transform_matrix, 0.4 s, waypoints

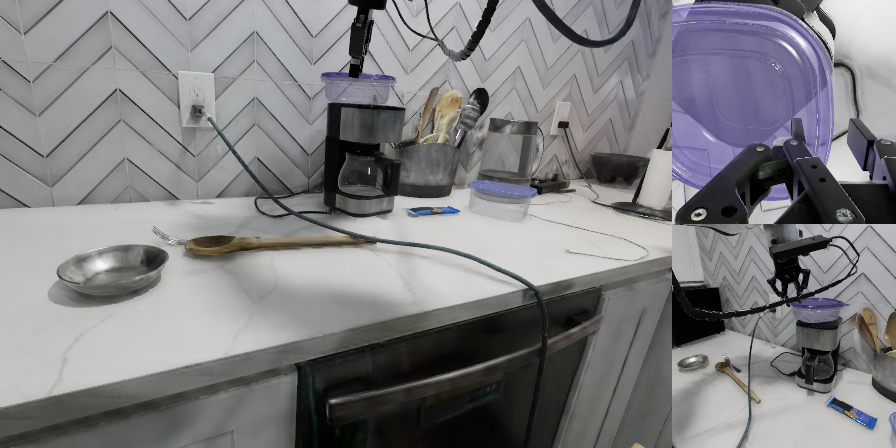R 726 -154 319, 25 -5 -97, -71 66 -22, 38. Camera 40 327 257, 79 -52 -31, -54 -84 6
matrix: -0.655 -0.714 0.248 0.726 -0.745 0.665 -0.054 -0.154 -0.127 -0.220 -0.967 0.319; gripper: 0.038

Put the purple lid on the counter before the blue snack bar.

matrix: -0.654 -0.714 0.250 0.727 -0.745 0.664 -0.055 -0.155 -0.127 -0.222 -0.967 0.320; gripper: 0.000
